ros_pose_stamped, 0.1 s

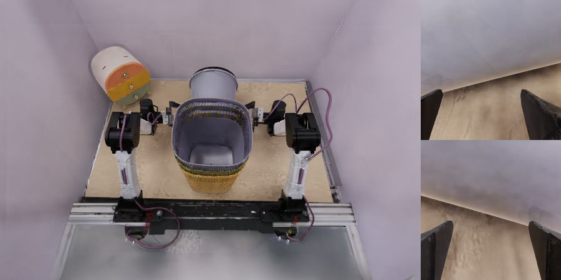R 445 -133 74, 11 99 -4, 87 -7 49, 88. L 450 122 75, 11 -99 -4, -84 -7 -54, 88. Camera -163 13 952, 48 -1 -88, 0 -100 1
right_pose: {position: {x: 0.4452, y: -0.1328, z: 0.0740}, orientation: {x: -0.397, y: -0.601, z: -0.616, w: 0.318}}
right_gripper: {position: 0.0882}
left_pose: {position: {x: 0.4499, y: 0.1222, z: 0.0745}, orientation: {x: 0.381, y: -0.614, z: 0.622, w: 0.300}}
left_gripper: {position: 0.0882}

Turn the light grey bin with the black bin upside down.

right_pose: {position: {x: 0.4499, y: -0.1298, z: 0.0921}, orientation: {x: -0.195, y: -0.694, z: -0.685, w: 0.109}}
left_pose: {position: {x: 0.4536, y: 0.1229, z: 0.0946}, orientation: {x: 0.164, y: -0.700, z: 0.690, w: 0.082}}
left_gripper: {position: 0.0881}
